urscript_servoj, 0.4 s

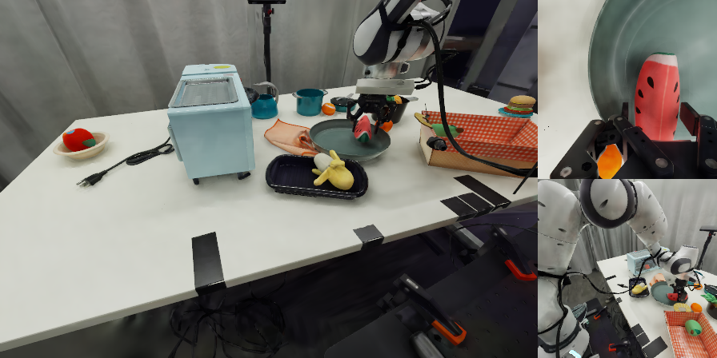R joints -14 34 -1 -107 0 141 26, 618 -161 39, -1 0 -100, 65 76 -1, 64. Camera 140 393 375, 72 -31 -62, -42 -91 -3
servoj([-0.2391, 0.5979, -0.0142, -1.8614, 0.0061, 2.4683, 0.4619])
rq_move(69)

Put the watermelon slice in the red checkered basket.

servoj([-0.2417, 0.6021, -0.0100, -1.8657, 0.0149, 2.4810, 0.4643])
rq_move(183)
